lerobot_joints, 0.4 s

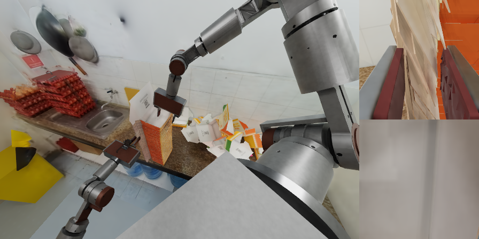R joints 43 83 -59 -92 140 38 101, 490 -259 508, 23 12 -97, -80 -54 -26, 84. L joints -99 -96 144 -99 -5 28 11, 535 -81 401, 55 -82 -16, -83 -54 -15, 16. Torso joints 329. Base. Head -36 43. Camera 49 -36 951, 59 -43 -68, -58 -81 1
{"right_j1.pos": 43.3, "right_j2.pos": 83.2, "right_j3.pos": -58.7, "right_j4.pos": -92.1, "right_j5.pos": 140.5, "right_j6.pos": 38.4, "right_j7.pos": 101.0, "right_grip.pos": 99, "left_j1.pos": -98.6, "left_j2.pos": -95.8, "left_j3.pos": 143.6, "left_j4.pos": -99.3, "left_j5.pos": -5.5, "left_j6.pos": 28.1, "left_j7.pos": 10.5, "left_grip.pos": 19, "t1.pos": 329.1, "forward.pos": 0.0, "left.pos": 0.0, "turn_left.pos": 0.0, "pan.pos": -35.6, "tilt.pos": 43.0}

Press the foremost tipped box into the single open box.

{"right_j1.pos": 43.1, "right_j2.pos": 84.1, "right_j3.pos": -59.2, "right_j4.pos": -92.2, "right_j5.pos": 140.2, "right_j6.pos": 37.4, "right_j7.pos": 102.2, "right_grip.pos": 100, "left_j1.pos": -98.6, "left_j2.pos": -95.8, "left_j3.pos": 143.6, "left_j4.pos": -99.3, "left_j5.pos": -5.5, "left_j6.pos": 28.1, "left_j7.pos": 10.5, "left_grip.pos": 17, "t1.pos": 329.1, "forward.pos": 0.0, "left.pos": 0.0, "turn_left.pos": 0.0, "pan.pos": -35.6, "tilt.pos": 42.9}
